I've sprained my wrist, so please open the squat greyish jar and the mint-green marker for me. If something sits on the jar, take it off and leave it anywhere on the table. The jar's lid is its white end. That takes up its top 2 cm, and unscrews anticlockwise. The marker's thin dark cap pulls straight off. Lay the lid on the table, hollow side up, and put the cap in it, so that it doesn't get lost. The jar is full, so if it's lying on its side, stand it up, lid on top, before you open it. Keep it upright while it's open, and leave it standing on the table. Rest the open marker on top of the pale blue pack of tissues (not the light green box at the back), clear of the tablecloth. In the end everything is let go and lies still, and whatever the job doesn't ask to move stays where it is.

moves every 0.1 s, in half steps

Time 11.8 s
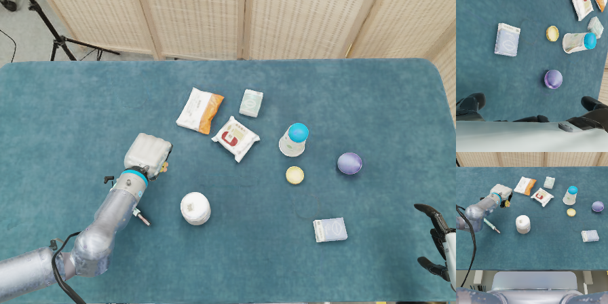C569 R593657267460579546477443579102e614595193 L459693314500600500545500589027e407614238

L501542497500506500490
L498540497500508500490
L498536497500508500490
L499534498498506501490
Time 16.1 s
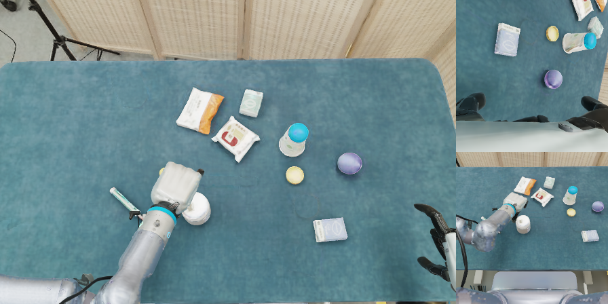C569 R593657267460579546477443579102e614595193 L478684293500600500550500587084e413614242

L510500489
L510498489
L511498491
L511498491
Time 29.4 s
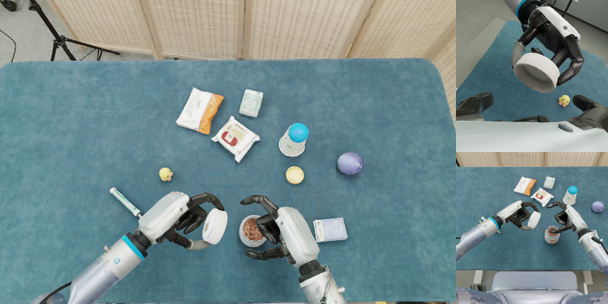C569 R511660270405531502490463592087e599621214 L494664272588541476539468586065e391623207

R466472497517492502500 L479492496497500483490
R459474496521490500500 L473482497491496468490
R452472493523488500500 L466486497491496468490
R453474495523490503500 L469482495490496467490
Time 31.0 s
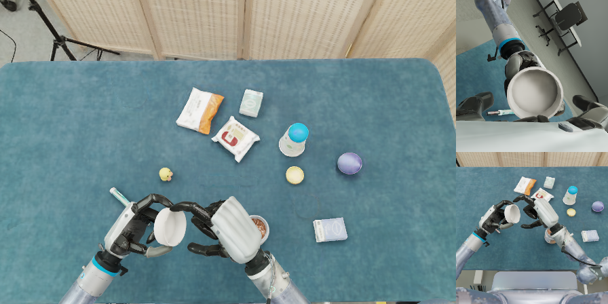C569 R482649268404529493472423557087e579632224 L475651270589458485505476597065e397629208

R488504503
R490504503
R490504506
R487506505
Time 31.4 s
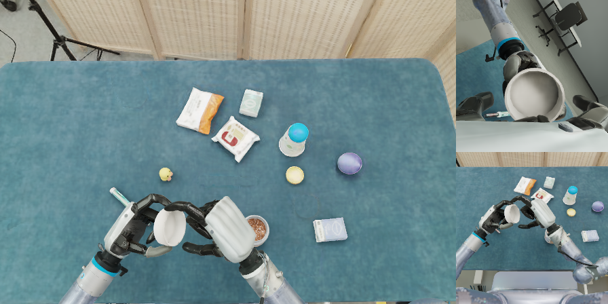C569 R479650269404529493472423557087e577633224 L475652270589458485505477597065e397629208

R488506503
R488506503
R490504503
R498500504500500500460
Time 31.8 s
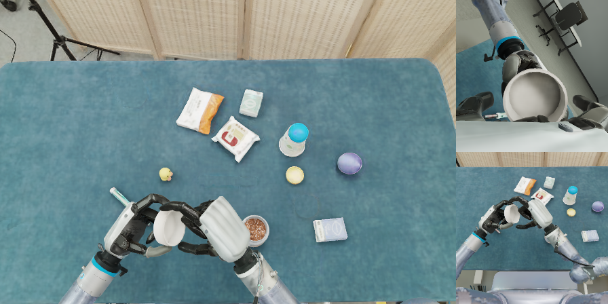C569 R477651269404529493472423557077e575634225 L475652270589458485505477597065e397629208

R501500502500500500460
R501500502500500500460
R501500502500500500460
R501500502500500500460
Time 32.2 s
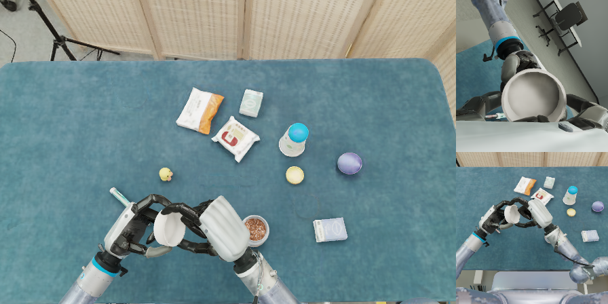C569 R477651269404529493472423557067e575634225 L475652270589457485505477597065e397629208

hold
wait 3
L500500500500500500526
L500500500500500500526
L500500500500500500521
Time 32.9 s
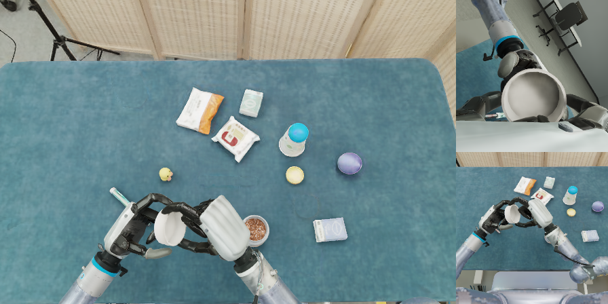C569 R478651269405529493472423557067e575634225 L474652270589457485505477597076e397629208

L500500500500500500507
hold
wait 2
R513504495500498496490 L474508503
R527508491501498490490 L448516510
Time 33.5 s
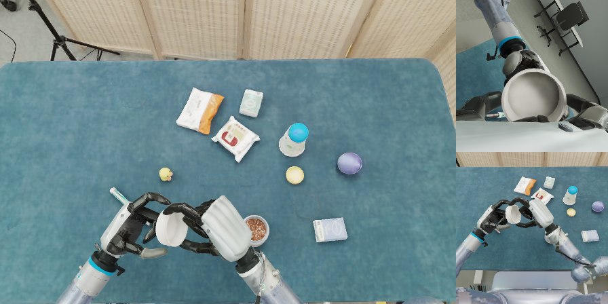C569 R479651269405530492471423557067e576633225 L471653270589456486504477597078e396629208

R523536491501496481490 L436522509
R507560489500492477490 L440518507
R500574488502490471490 L467510503
R496574489502490468490 L496504500
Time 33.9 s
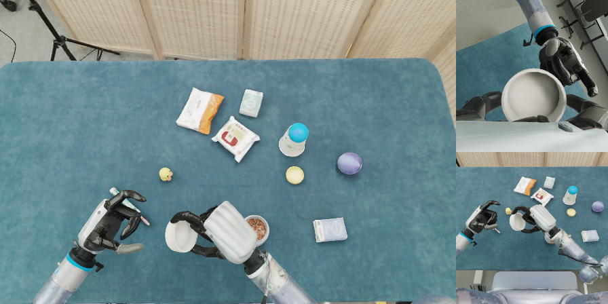C569 R481663267412546488455429554067e579631226 L460656272590458486504477597078e396629208

R498546492501494481490 L508500498
R499544494499494482490 L505500497
R499556494501494474490 L503500498
R498566492500492468490 L503500498
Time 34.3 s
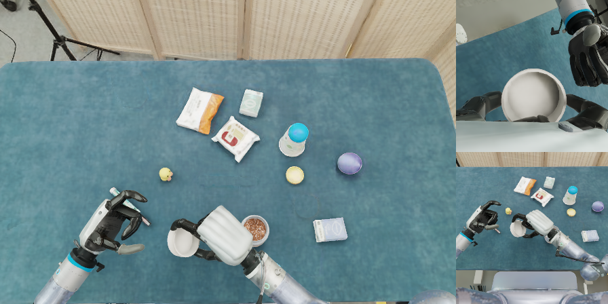C569 R481673266422560485442437552067e579629228 L461656272589458486504477597078e397629208

R497564490499490470490
R497560490499490470490
R498558492501490469490
R498552492501492469490
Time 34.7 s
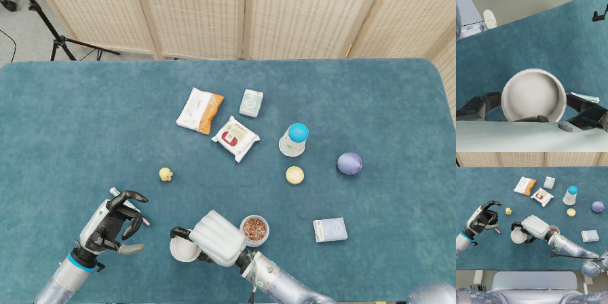C569 R480685264438576481426451547067e578627231 L461656272589458486505477597078e397629208

R498550492501492469490
R498544492497490471490
R498542497499490470490
R498538497499492470490
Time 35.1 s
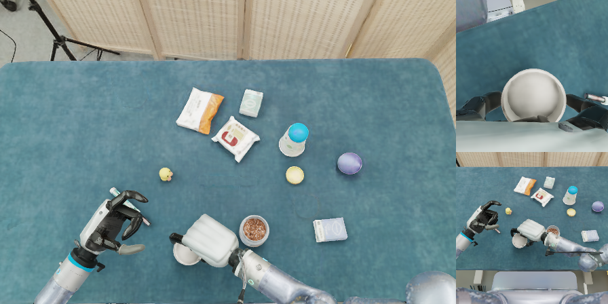C569 R480695263457588478415469542067e577624235 L461656272589458486505477597078e397629208

R496536493499492470490
R497532495497492471490
R496530498497492471490
R497516499498496485490
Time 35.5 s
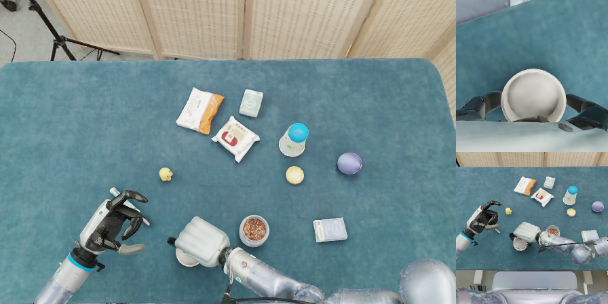C569 R480701263477594477408486537067e573621239 L461656272589458486505477597078e397629208

R496512498498496485490
R499518498500494479490
R495512496496496486490
R498510497499496491490
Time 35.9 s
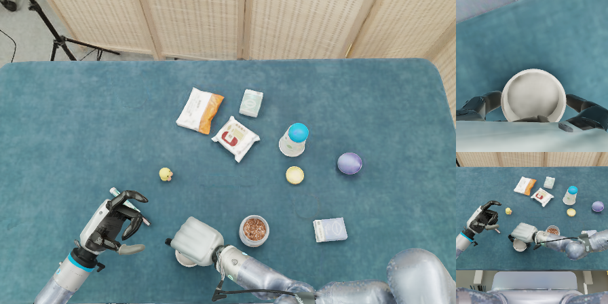C569 R480704263487596476406496534067e569618243 L461656272589458486505477597078e397629208

R501514497499496491490
R499512498499498494490
R499512498
R500512496
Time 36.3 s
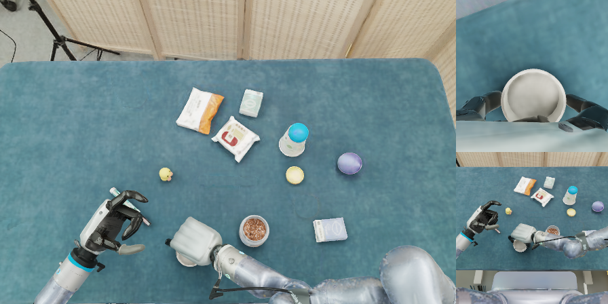C569 R480706263491597476406499533067e567618243 L461656272589458486505477597078e397629208

R500510496
R500510496
R502508496
R502508496
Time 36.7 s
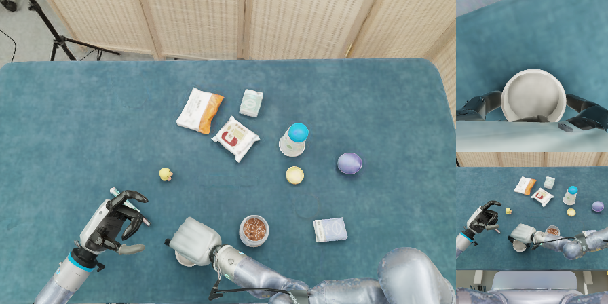C569 R479706263490597476406498533067e567619243 L461656272589458486505477597078e397629208

R504508495
R504508495
R504508495
R504508495
R504508495
R504508495
R504508495498498497523
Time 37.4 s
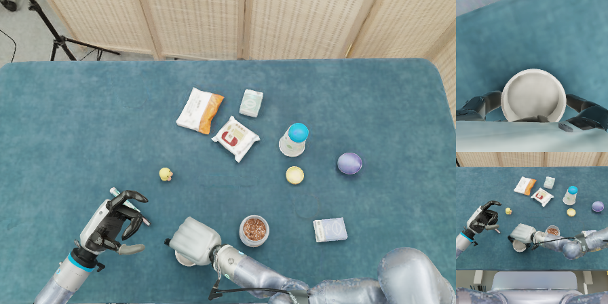C569 R479706263490597476406498533067e567619243 L461656272589458485505477597078e397629208

R504508495498498497523
R506508494499500498518
R502502496500500500505
hold
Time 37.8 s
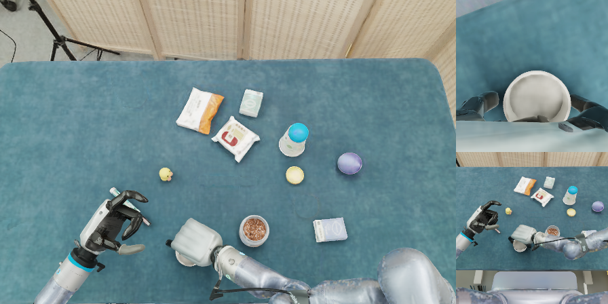C569 R480708262491596475406500533076e567618243 L461656272589458485505477597078e397629208

hold
hold
R498468501
R498440501
R500442504
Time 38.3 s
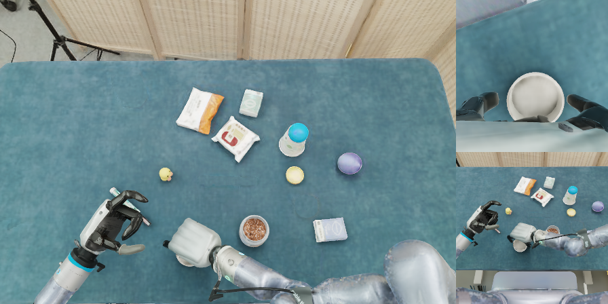C569 R479701262492597475405500532076e568613246 L461656272589458485505477597078e397629209

R519448505 L496514505504502511460
R537446504 L491528508508504521460
R545446506 L488532512507504524478
R547446505 L487532510506504526500
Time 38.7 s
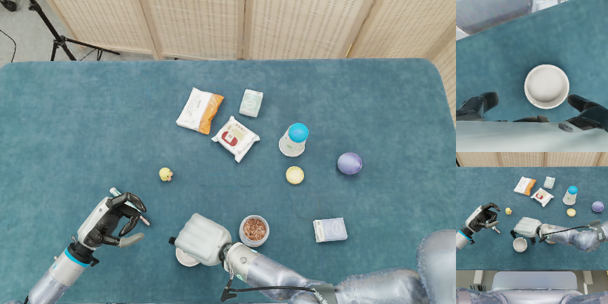C569 R486690262491597475405499532076e574603247 L459660273594470482510474596041e397628211

R549446504 L487536510508506530500
R541454504 L487532510506504526500
R539464503 L486536513507504528500
R539466500 L483544515508506534500
